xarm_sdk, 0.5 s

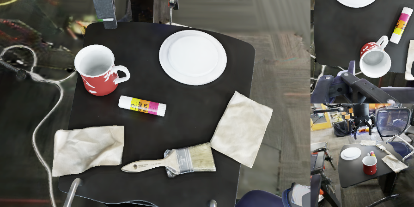R 464 -28 234, 0 1 -100, 99 12 0, 88. Camera 822 62 560, -45 0 -90, -3 100 1
arm.set_servo_cartesian([464.4, -28.1, 233.8, -179.8, -0.6, 97.1])
arm.set_gripper_position(850)

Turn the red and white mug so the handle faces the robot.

arm.set_servo_cartesian([497.2, -25.6, 156.7, -179.9, -0.2, 81.4])
